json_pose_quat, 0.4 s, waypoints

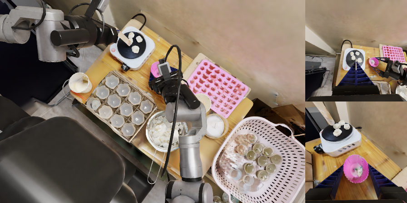R 458 72 33, 41 72 -57, 87 -49 0, 74. L 430 242 218, 67 -7 -74, 9 -98 18, 2. Camera 194 -99 935, 15 12 -98, 61 -79 0
{"right": {"position": [0.458, 0.072, 0.033], "rotation": [0.234, -0.765, -0.446, -0.402], "gripper": 0.074}, "left": {"position": [0.430, 0.242, 0.218], "rotation": [0.068, 0.929, 0.074, 0.357], "gripper": 0.002}}

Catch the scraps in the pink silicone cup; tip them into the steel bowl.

{"right": {"position": [0.461, 0.086, 0.068], "rotation": [0.209, -0.745, -0.540, -0.330], "gripper": 0.067}, "left": {"rotation": [0.067, 0.929, 0.074, 0.357], "gripper": 0.000}}
